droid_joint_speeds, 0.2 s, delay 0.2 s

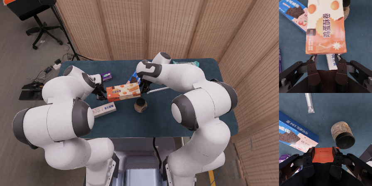R joints 15 10 8 -129 35 137 27, 476 19 157, -11 40 -91, -97 -25 1, 45. L joints 16 -9 -5 -153 -39 138 73, 412 264 157, 10 -40 -91, -97 -24 0, 45. Camera -124 -10 1124, 50 4 -86, 6 -100 -1

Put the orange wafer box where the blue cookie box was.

[-0.15, -0.14, -0.12, -0.17, 0.01, -0.06, -0.20, 0.47, -0.19, 0.02, -0.19, 0.01, -0.10, 0.12, -0.19, 0.47]
